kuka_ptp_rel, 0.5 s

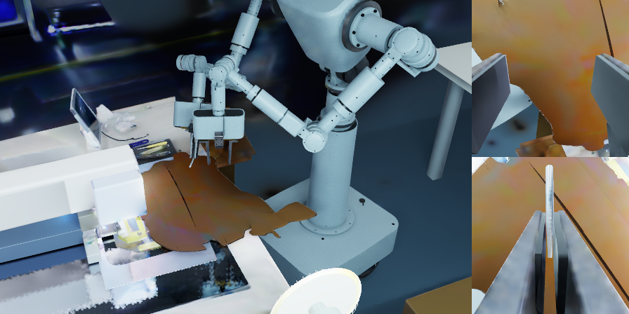R joints 151 -98 -104 -92 15 97 -19, 608 -53 208, 38 36 -85, 66 -75 -3, 4. L joints -156 -107 140 -86 -21 121 -115, 588 65 249, 1 0 -100, 82 -58 1, 59. Base. Head -15 53. Camera 1476 1309 1367, -49 -64 -59, -79 61 0

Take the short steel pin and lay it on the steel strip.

R: PTP_REL {A1 -1.60, A2 12.73, A3 12.69, A4 15.46, A5 -8.72, A6 -19.63, A7 18.25}
R: GRIP(0.0)
L: PTP_REL {A1 0.00, A2 -0.07, A3 0.00, A4 0.00, A5 0.00, A6 -0.01, A7 0.00}
L: GRIP(57.7)
SET_base({forward 0.1, left 0.1, turn_left 0.15})
